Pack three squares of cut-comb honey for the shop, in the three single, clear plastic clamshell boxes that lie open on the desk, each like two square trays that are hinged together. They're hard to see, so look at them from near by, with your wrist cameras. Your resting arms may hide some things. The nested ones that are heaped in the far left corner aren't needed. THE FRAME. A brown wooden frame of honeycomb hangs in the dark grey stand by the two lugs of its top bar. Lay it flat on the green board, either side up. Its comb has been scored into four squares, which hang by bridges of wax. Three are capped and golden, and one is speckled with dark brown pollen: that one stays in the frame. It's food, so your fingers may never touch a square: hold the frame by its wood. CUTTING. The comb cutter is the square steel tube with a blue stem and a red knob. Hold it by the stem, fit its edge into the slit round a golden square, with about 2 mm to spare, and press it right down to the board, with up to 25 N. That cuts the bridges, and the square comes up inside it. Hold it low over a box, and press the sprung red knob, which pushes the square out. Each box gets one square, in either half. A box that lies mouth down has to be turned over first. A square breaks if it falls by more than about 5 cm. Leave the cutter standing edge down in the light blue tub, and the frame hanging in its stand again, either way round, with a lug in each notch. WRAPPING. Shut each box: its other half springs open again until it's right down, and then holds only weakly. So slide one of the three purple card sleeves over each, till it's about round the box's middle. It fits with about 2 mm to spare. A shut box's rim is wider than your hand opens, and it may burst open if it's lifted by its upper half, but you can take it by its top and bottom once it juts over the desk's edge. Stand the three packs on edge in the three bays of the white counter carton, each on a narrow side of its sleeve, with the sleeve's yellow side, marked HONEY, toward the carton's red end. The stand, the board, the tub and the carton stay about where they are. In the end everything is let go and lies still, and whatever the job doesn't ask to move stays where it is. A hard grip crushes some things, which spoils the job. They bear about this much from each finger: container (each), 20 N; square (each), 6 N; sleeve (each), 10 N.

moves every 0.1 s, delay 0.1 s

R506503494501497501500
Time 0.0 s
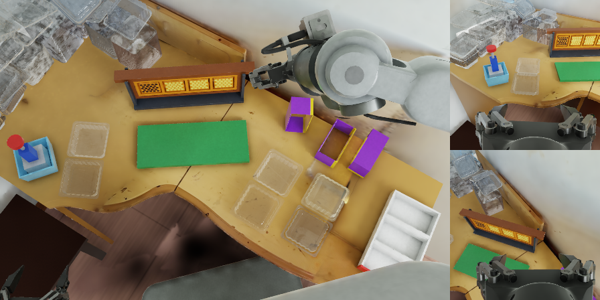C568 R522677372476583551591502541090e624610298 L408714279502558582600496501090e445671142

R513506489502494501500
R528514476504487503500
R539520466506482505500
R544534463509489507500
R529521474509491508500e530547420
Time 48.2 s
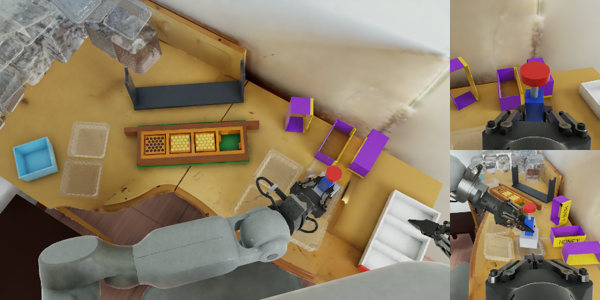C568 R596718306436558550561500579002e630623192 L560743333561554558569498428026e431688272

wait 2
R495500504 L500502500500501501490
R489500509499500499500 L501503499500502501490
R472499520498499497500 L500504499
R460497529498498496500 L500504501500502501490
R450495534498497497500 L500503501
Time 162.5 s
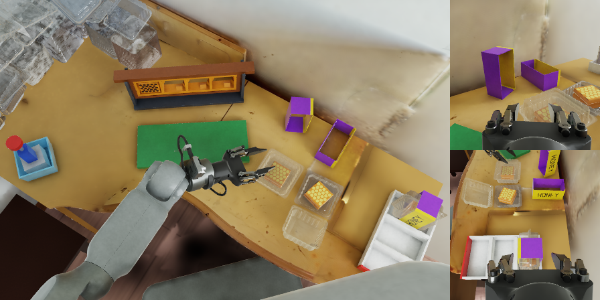C568 R626720315458587527552498586067e640614211 L525755353587534535538498408051e424698253

R484500504501501501523 L496492498
R465500510502501502515 L489484491
R450500513503501504500 L485477485501501499500
R440499516504501505500 L476480469501502498500
R437500516503501505500 L469487455501503498500
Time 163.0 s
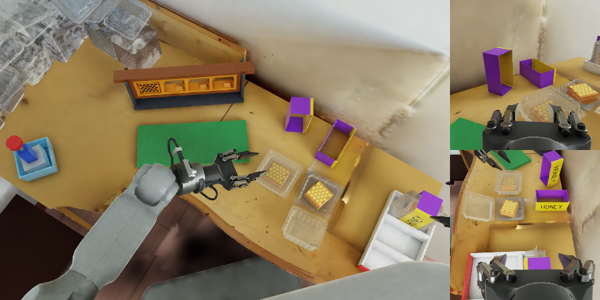C568 R612721318456585531554497584089e640615212 L518751347587535535538497407051e417697247

R435499517503500505500 L471497445501504499500
R435499518503500504500 L479497444501504499500
R436500520503500504500 L498501443501504498500
R436499523502499504500 L510507443501503498500e495503460
R437500526501499504500 L529513448500503498500e509511468
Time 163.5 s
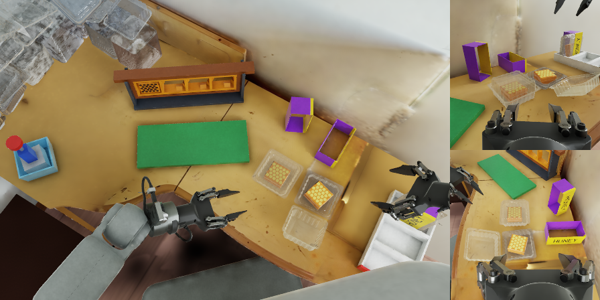C568 R582722326453580536558498582089e643620220 L507753320589535530533498405051e403694228

R437499529501499503500 L540515458
R441500532 L540511471
R442499535500497501500 L536511474
R450499541499496499500 L524507484
R459500546499496498500 L516503490
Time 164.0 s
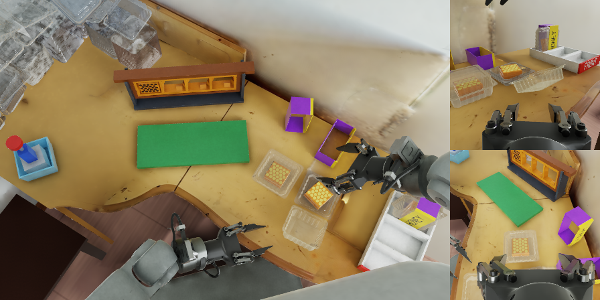C568 R552723343451580535558501581089e645627250 L525761301590534528531497405051e409699218

R468499544499496497500 L507500497
R475499538499497497500 L504498499
R483498528500498498500 L503497501
R489498518 L503497501
R495498510 L502498501
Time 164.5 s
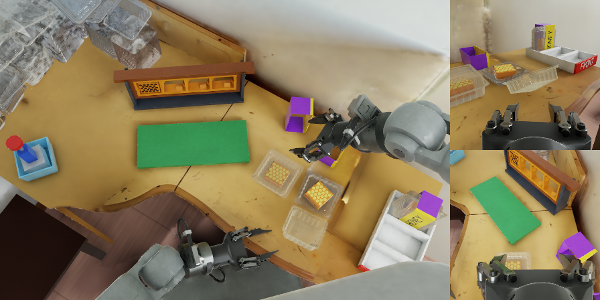C568 R542724357453582531555500583089e640628274 L526762301590534528531497405051e410700217

R498498505
R500498503
R500498503
R500498503
R500498503
R499498503
R499499502
